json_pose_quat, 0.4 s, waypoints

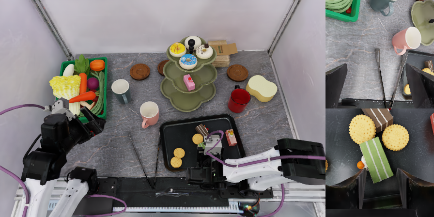R 137 -168 33, 86 -1 -51, 2 -100 5, 49. L 176 267 230, 83 -8 -55, 22 -87 45, 92. Camera -167 -26 940, 50 5 -86, 2 -100 -5
{"right": {"position": [0.137, -0.168, 0.033], "rotation": [0.018, 0.870, 0.023, 0.493], "gripper": 0.049}, "left": {"position": [0.176, 0.267, 0.230], "rotation": [0.153, 0.856, 0.208, 0.448], "gripper": 0.092}}

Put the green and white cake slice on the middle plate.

{"right": {"position": [0.133, -0.157, 0.029], "rotation": [-0.004, 0.877, 0.017, 0.481], "gripper": 0.048}, "left": {"rotation": [0.152, 0.856, 0.207, 0.449]}}
